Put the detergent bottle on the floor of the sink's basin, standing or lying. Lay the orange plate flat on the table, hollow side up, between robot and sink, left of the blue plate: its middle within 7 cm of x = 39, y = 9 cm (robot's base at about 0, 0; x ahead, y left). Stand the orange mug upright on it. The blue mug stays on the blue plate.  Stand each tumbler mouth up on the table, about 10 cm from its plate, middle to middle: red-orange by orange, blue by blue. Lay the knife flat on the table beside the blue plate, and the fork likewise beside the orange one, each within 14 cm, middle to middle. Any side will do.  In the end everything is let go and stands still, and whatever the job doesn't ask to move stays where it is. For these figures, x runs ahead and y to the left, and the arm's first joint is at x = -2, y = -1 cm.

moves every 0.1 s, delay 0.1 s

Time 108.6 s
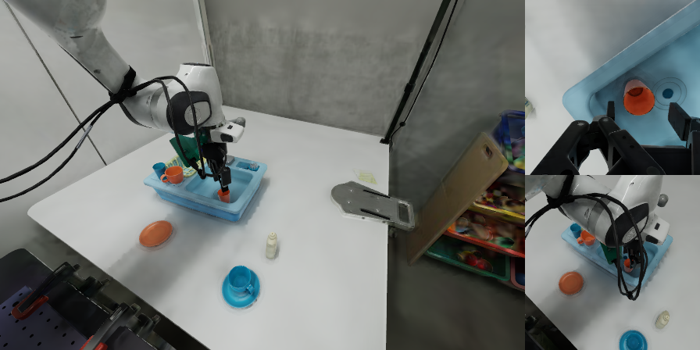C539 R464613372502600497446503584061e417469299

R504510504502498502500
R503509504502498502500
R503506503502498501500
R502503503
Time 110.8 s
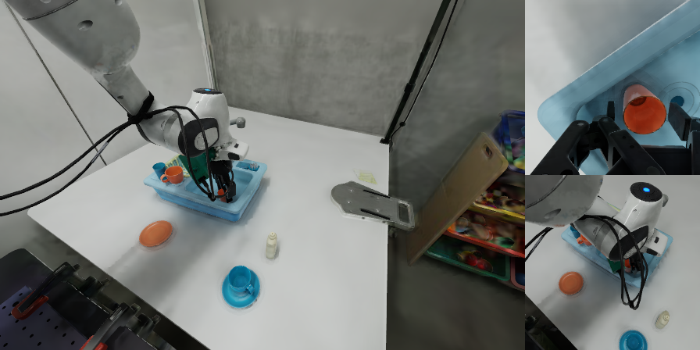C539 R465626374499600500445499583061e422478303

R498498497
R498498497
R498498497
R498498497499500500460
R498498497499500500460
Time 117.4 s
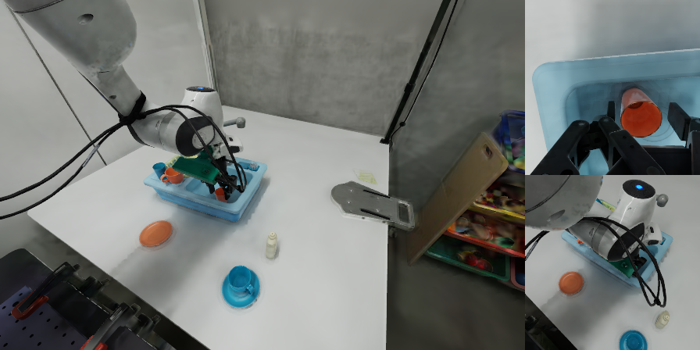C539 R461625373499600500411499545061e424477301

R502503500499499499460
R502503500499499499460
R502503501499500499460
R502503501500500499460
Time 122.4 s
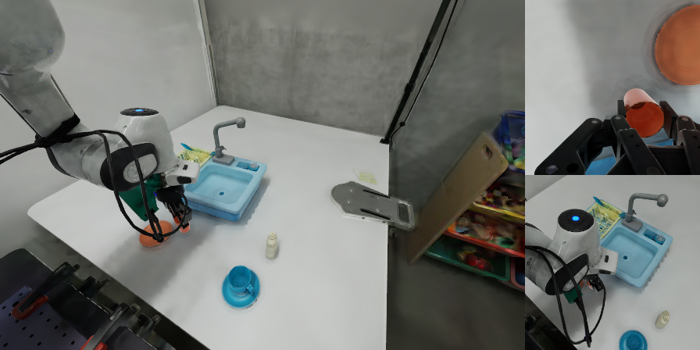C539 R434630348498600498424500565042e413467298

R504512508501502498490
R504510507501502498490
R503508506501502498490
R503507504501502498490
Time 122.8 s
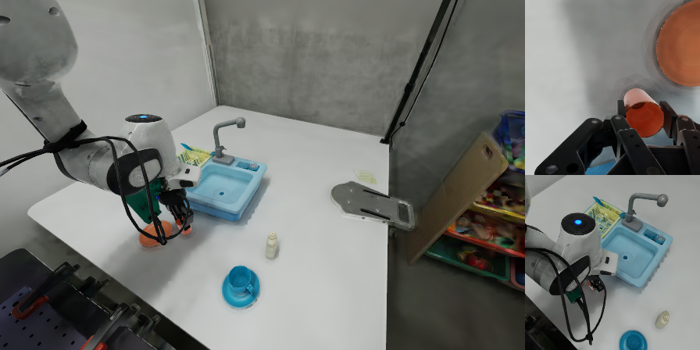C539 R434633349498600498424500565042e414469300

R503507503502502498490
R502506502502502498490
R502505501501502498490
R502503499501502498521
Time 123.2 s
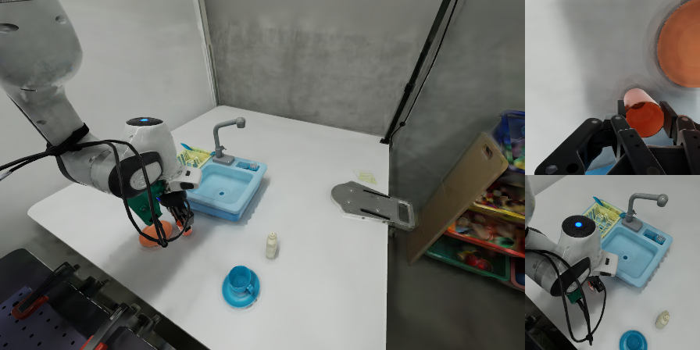C539 R434635349498600498424500565042e414471301

R502502498501502498521
R502501499501502498521
R502500499501502498514
R501500500501502498500
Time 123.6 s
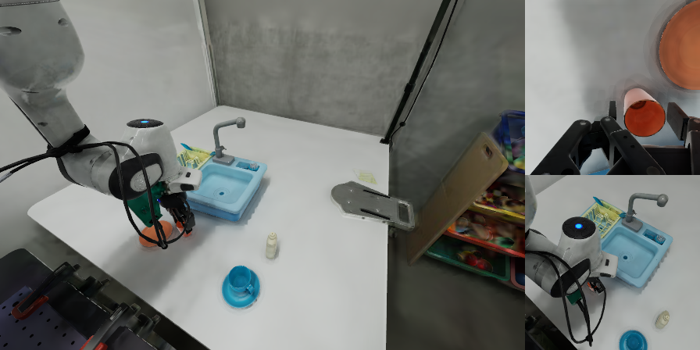C539 R434635349498600498424500565060e415471302

R501500500501502498500
R501500500501502498500
R501500500501502498500
hold
hold
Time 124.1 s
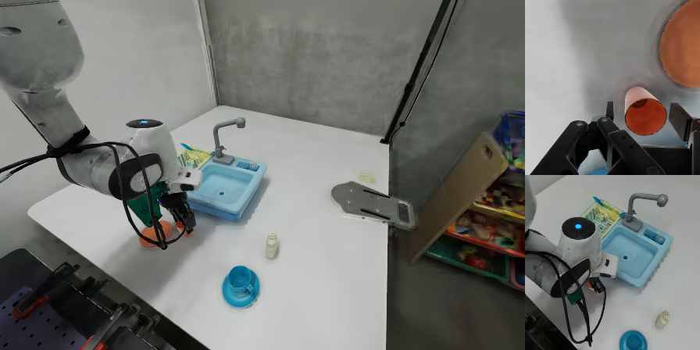C539 R435635349499600499425500566063e414471302

hold
hold
hold
hold
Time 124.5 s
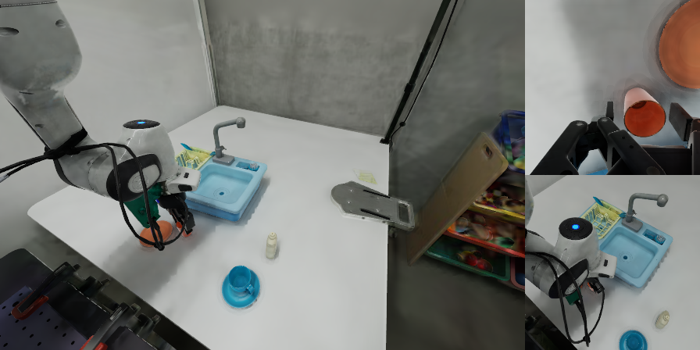C539 R434635349500600499425501566063e413471302

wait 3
R498485495
R496471490
R494453494500505500500
R492438499500510500500
R487434508499517500500
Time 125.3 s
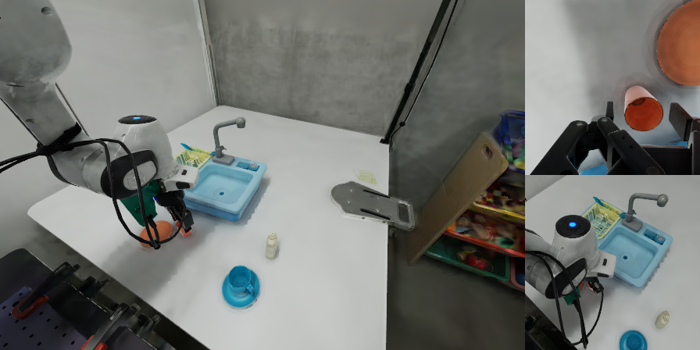C539 R434631348500600500427500568063e411467299

R481436514499523501500
R476443520499526501500
R473451523499528501500
R473459526498529501500
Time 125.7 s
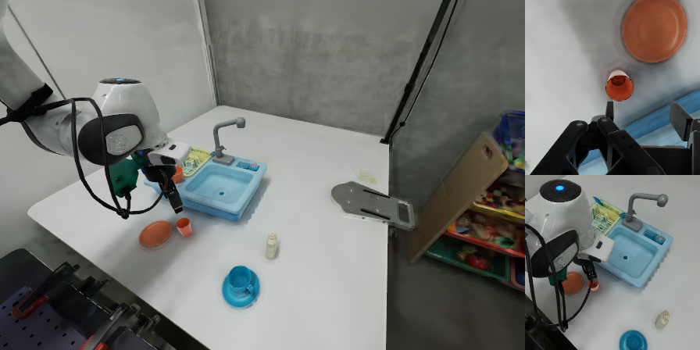C539 R431614355501600501443500582063e404458291

R474464530498529502500
R475468534498529502500
R476471536498528502500
R477474537498527502500
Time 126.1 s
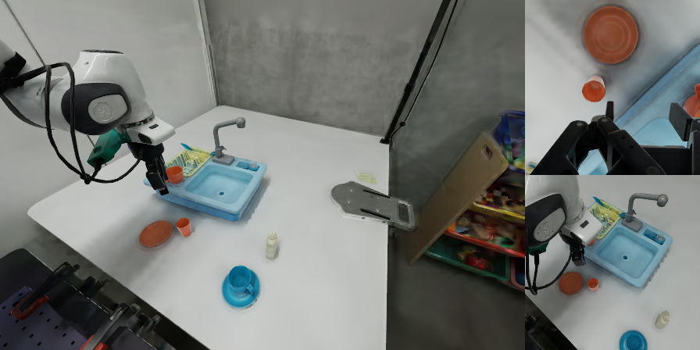C539 R423604364501600501468499595063e397454288

R476476538498527502500
R475480539498527502500
R475484539498527502500
R482491529498520502500
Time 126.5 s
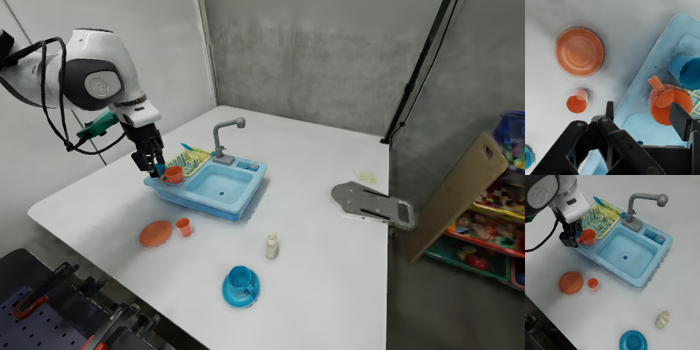C539 R416597375501600502495498600063e393454289

R484498528497518502500
R486502526497517502500
R486503526497516502500
R488504522497512502500
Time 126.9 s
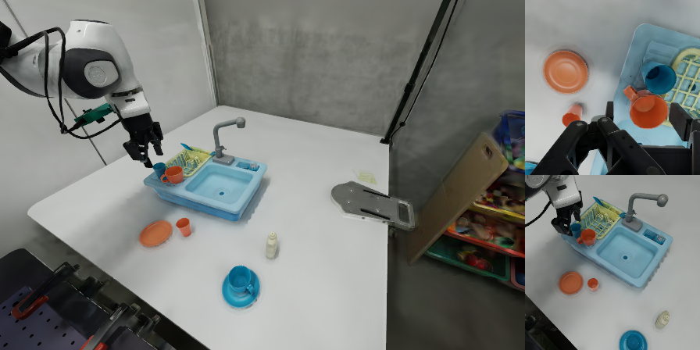C539 R411594382501600502513498599063e391456291

R490508517497509502500
R493510513497507502500
R495512510497506502500
R496511509498505502500
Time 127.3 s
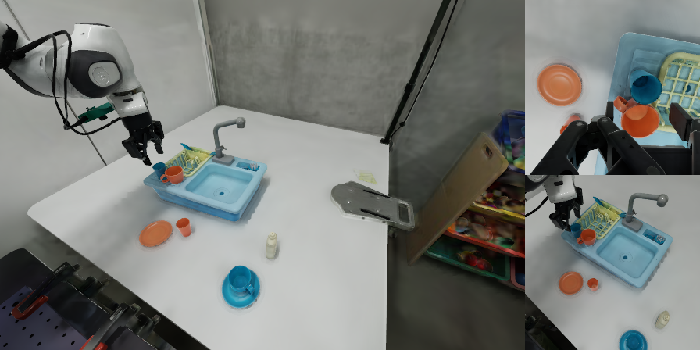C539 R409596387501600501522498597063e389458295

R495511509498504502500
R495510509498504502500
R495509510499504502500
R495508510499504501500
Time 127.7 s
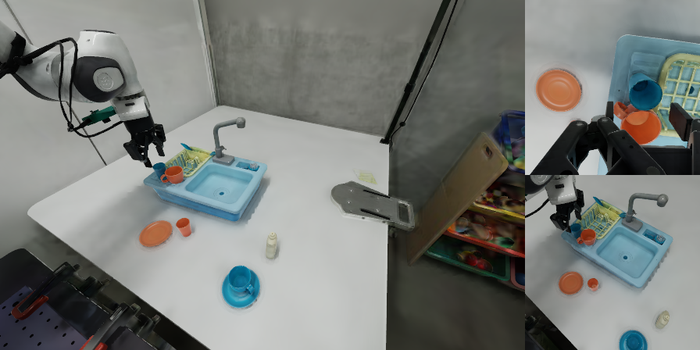C539 R409599388501600500526500597063e389460297

R496506509499503501500
R496504508
R497502507
R498501506
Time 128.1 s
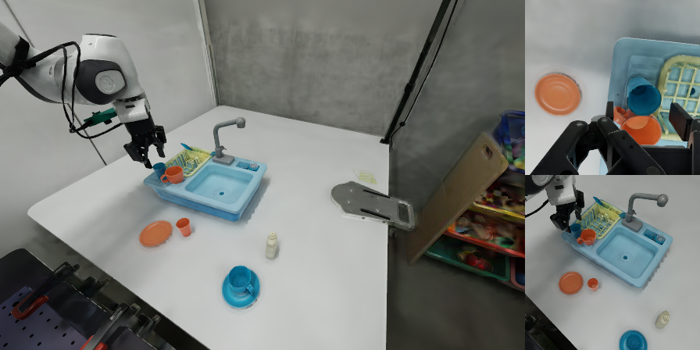C539 R408601388501600500528500596063e389461299

R498501506
R498501504
R498501502
hold
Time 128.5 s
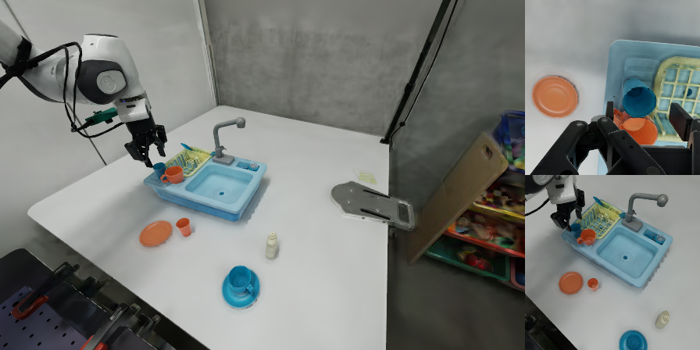C539 R408601390500600500529499596063e389462299

hold
hold
hold
hold
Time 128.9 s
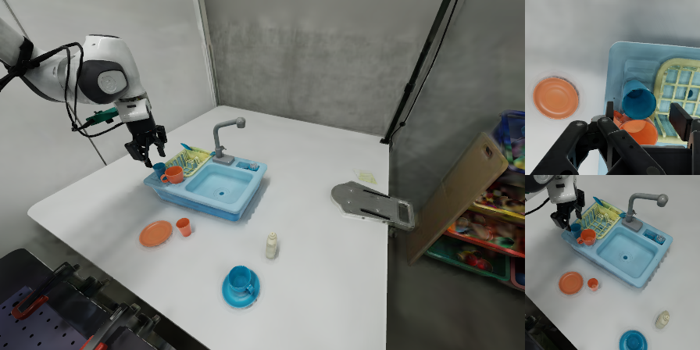C539 R407601390500600499529501596063e388462300

hold
R501507501
R501515504
R502523505
R502529506
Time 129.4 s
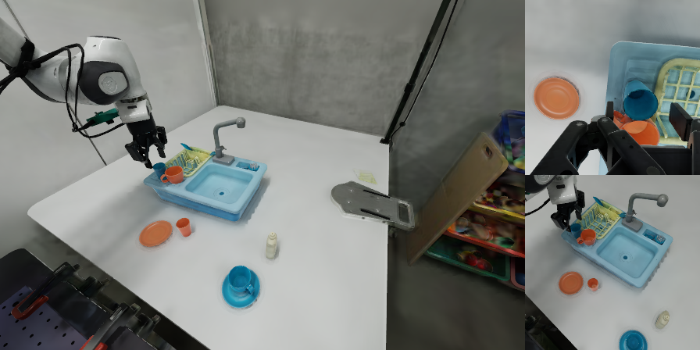C539 R407602390500600499529501596063e388463301

R502526506
R502521506
R501513504503499500500
R500507503503499500500
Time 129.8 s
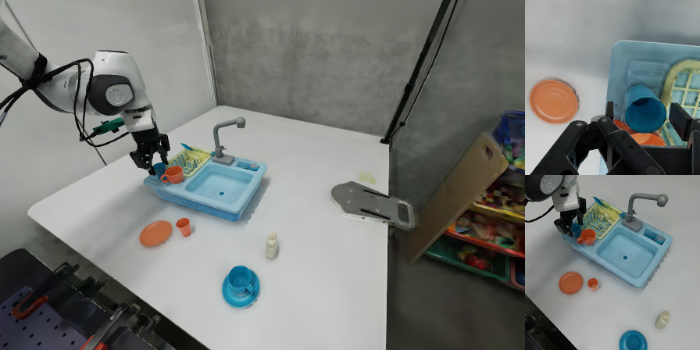C539 R408609389500600497529503596063e388467304

R499503502503499500500
R499501501503499501500
hold
hold
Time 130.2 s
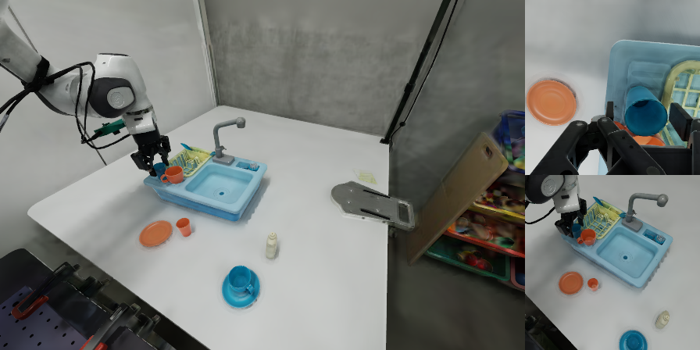C539 R408610390500600497529503596063e388467305

R499501500502499500460
R499501500502499500460
R499502499502499500460
R499502498502500500460
